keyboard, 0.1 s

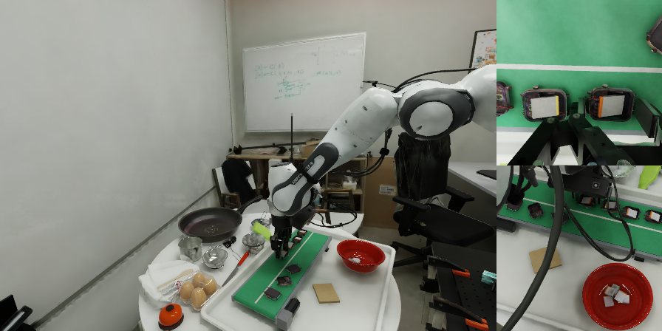R 105 545 822, 1 100 0, -56 0 -83, 56. Camera 604, -1 24 97, 100 4 0

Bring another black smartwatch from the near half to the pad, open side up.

> x1
